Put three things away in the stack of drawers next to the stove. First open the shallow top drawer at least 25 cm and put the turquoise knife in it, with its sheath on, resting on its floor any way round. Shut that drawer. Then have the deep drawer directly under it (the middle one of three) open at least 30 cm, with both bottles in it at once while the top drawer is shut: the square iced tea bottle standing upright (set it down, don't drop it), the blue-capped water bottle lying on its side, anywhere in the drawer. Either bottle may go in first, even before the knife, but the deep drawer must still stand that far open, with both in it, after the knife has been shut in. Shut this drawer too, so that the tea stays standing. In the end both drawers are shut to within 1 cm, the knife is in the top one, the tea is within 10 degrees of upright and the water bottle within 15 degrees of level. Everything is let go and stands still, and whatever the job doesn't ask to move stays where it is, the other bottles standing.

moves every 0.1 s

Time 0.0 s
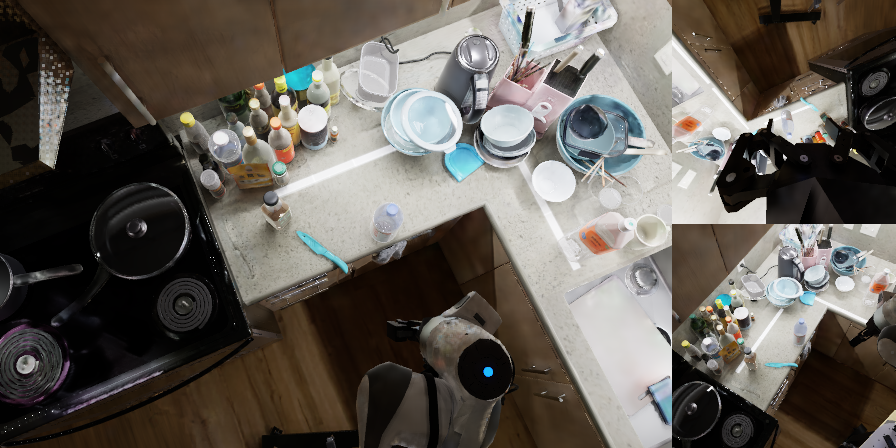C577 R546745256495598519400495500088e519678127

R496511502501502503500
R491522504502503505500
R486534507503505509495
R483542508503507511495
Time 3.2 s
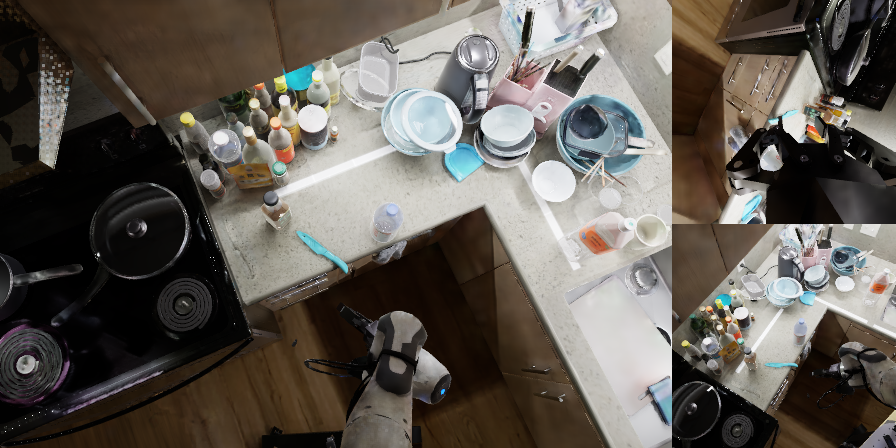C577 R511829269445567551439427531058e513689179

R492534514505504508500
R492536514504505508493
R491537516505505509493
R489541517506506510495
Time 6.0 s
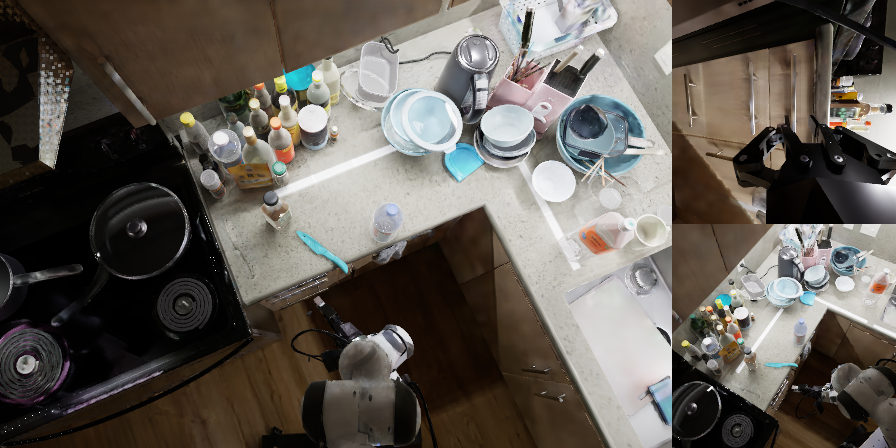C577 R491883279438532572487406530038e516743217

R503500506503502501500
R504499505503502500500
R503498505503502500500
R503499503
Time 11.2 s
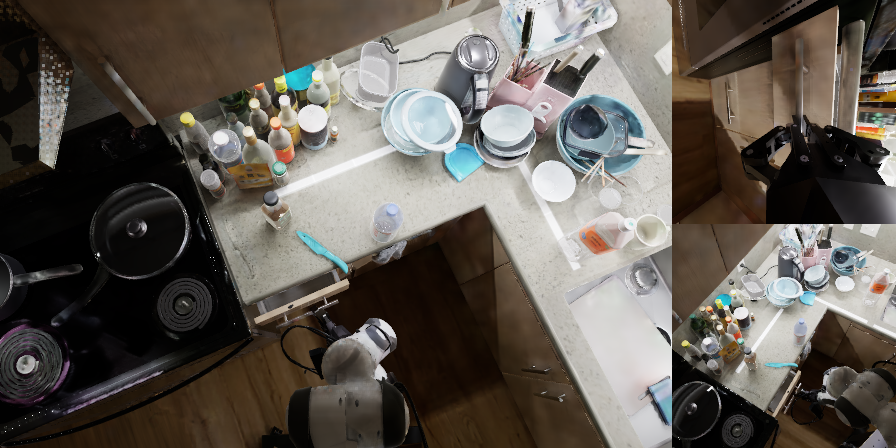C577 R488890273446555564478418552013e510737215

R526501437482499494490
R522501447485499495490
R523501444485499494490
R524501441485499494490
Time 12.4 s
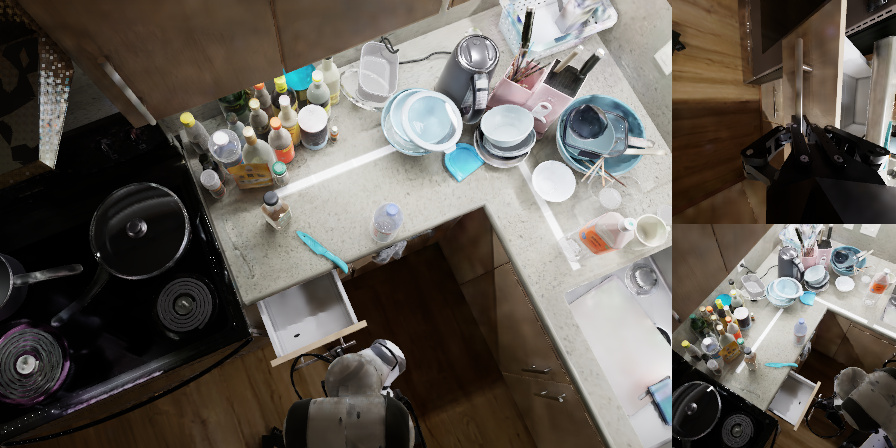C577 R502890242454577545469439573013e510725211

R522501444487498496490
R519501449488498496490
R518501453489498496490
R516501458490499497490
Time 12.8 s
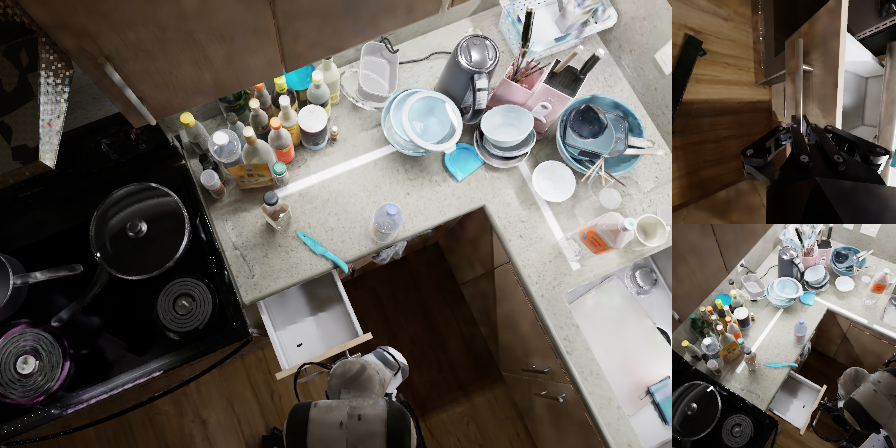C577 R506890233456581539467445577013e511723210

R514501461491499497490
R513501464492499497490
R509501472493499498490
R506501479494498498490
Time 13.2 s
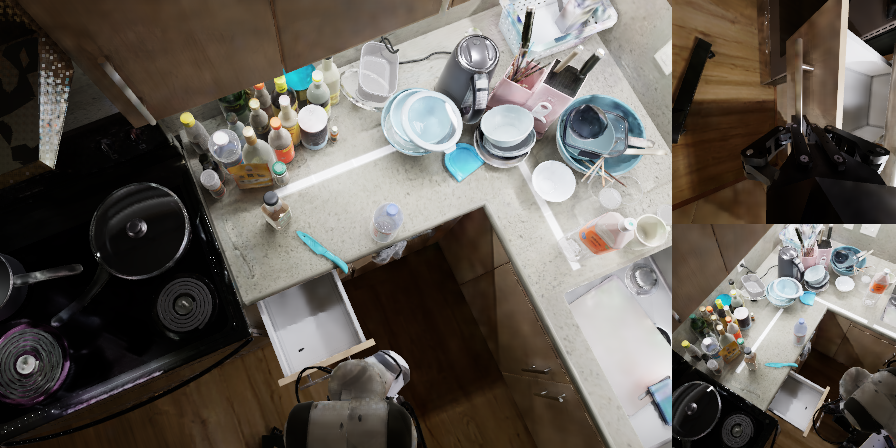C577 R508890228458583536467449579013e511722210

R504501485494498499490
R502501489495498499490
R502501491495498499490
R502501491496498499490
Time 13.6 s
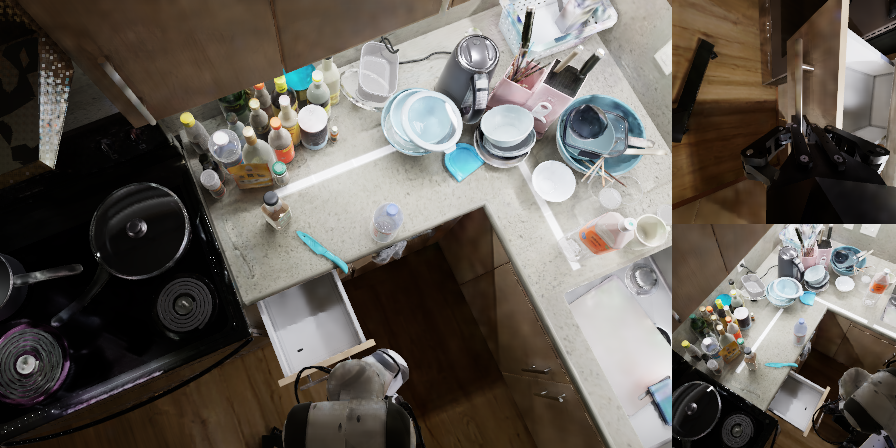C577 R508890228458584535467450580013e510722210

R502501491496498499490
R502501491496498499490
R502501491497498500490
R502501491497498500490
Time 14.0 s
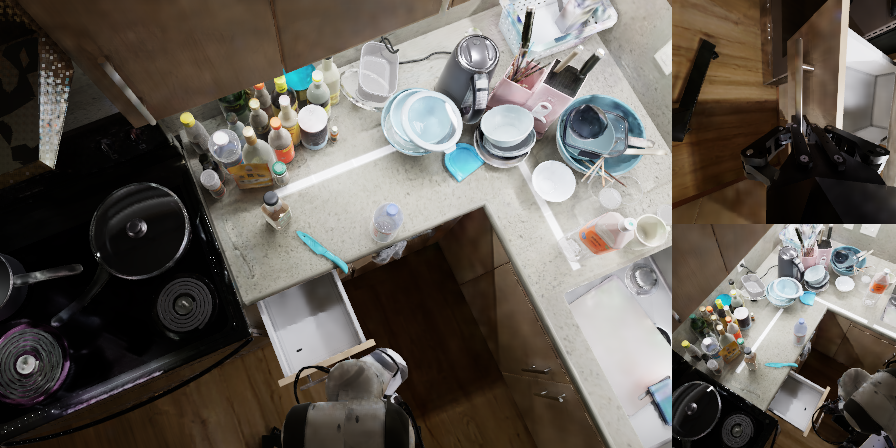C577 R508890228459584534466451580013e510722209

R502501491497498500490
R502501491
R502501491
R501501491
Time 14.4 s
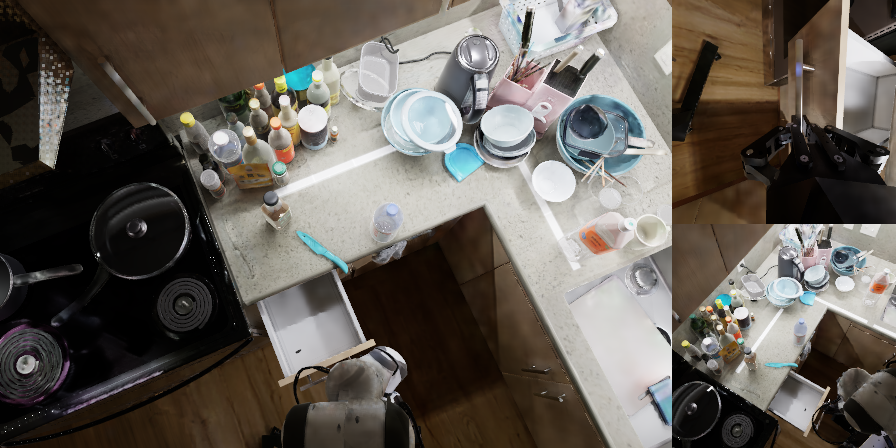C577 R508890228458585533465452581013e510722209

R501501492
R501500492
R501500492
R501501492
R501500492
R501500492
R501500492
R501500492
R501500492
R501500492
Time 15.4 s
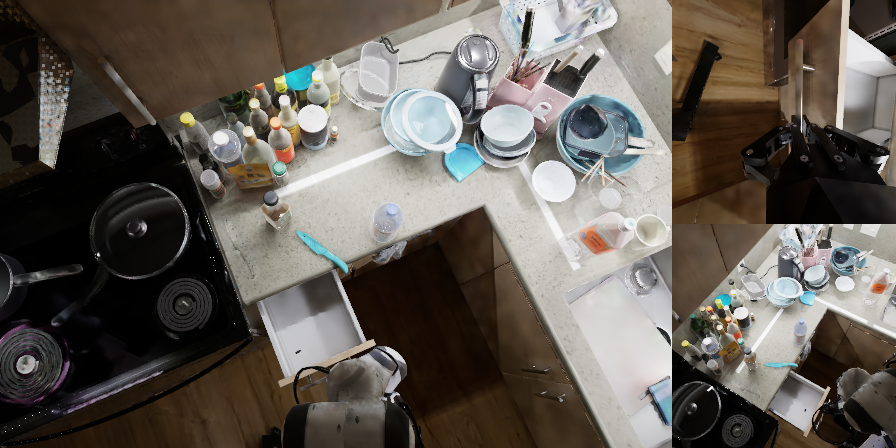C577 R508890227458585532465452581013e510722209

R501499495499500500518
R501497498499500500518
R506488494499500500518
R507477494501500501508
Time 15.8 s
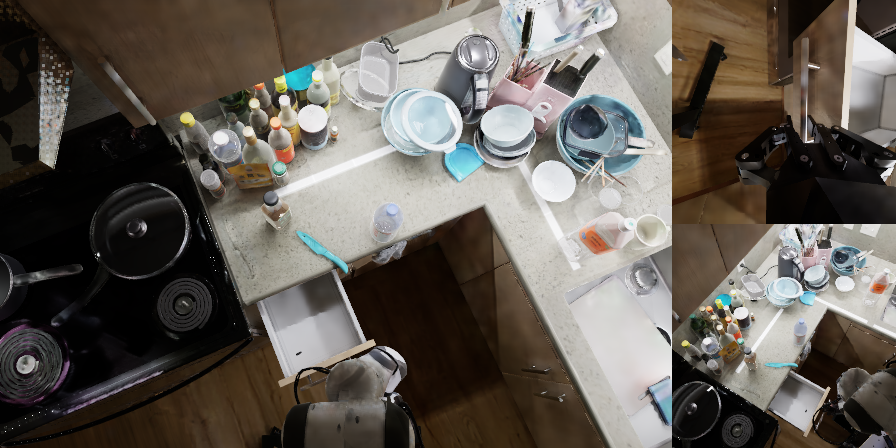C577 R510891226460587530464455582030e510721209

R507461499502494499500
R509448501502489497500
R503446508501483495500
R494448516502480494500
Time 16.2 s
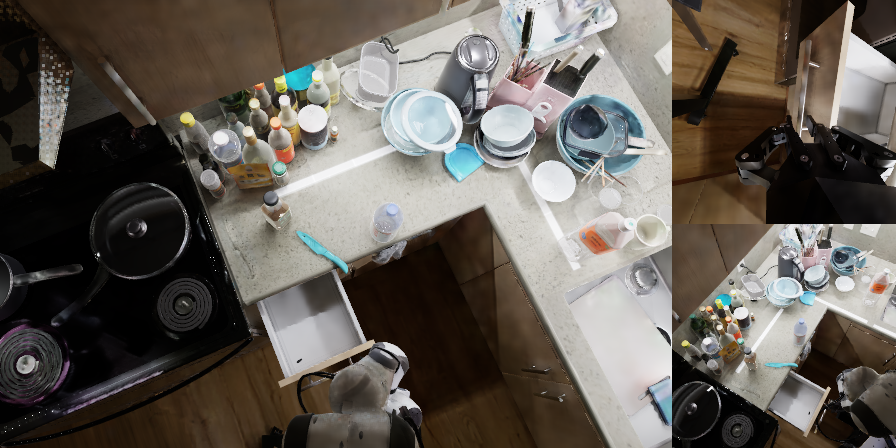C577 R516882225462590523452460578030e510714205

R484455522502477493506
R478462523502476493506
R476468522501475493507
R477472522500475493500
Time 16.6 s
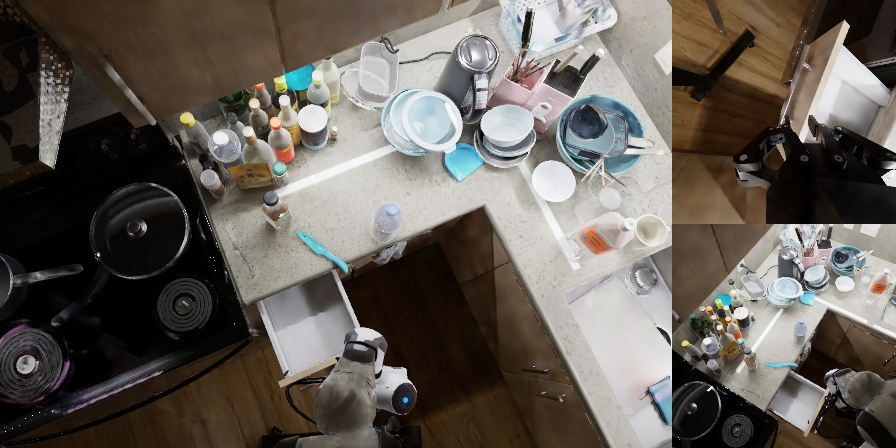C577 R514873231467594513431467564038e506706198

R479474524500475493500
R480475525500475493500
R481476527501475494505
R482477527501475494505
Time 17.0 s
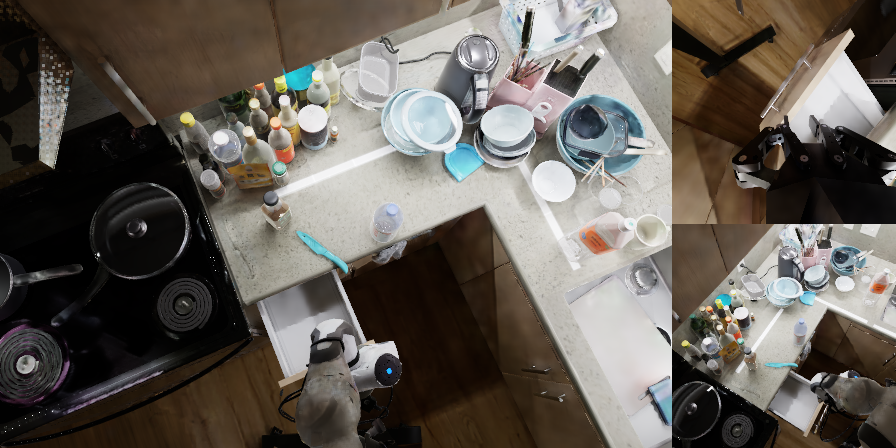C577 R512868239475597505413476544042e501703195

R484478528501475494506
R485480528500474494500
R485481530500474495505
R486483531500474495500
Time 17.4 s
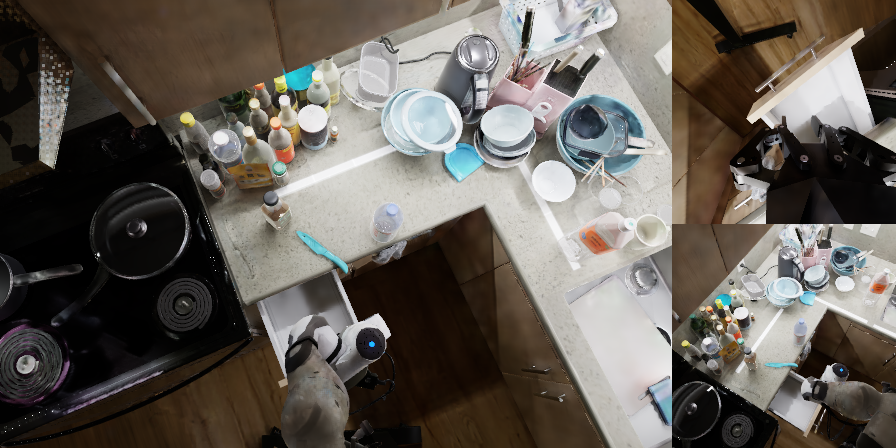C577 R510862250485599501403485519048e497702193

R487485533500474496505
R488487534500474497500
R490491535499474497505
R492494537498474497500
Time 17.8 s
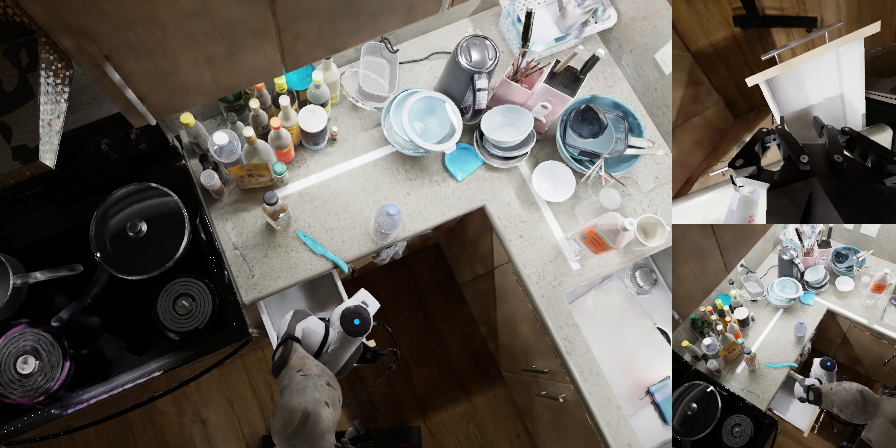C577 R509857262492600503400492496053e494702192

R493497539498473496506
R494499540498472496500
R494502526497478498500
R495503526496478498500
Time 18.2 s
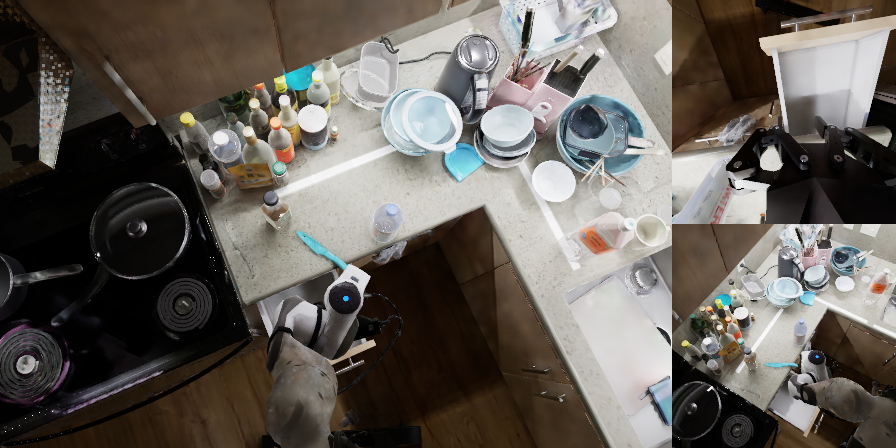C577 R508854276498600505404500472059e492706195

R496502529496476498500
R496502521496480499500
R496501526497479498506
R497500529497477497506
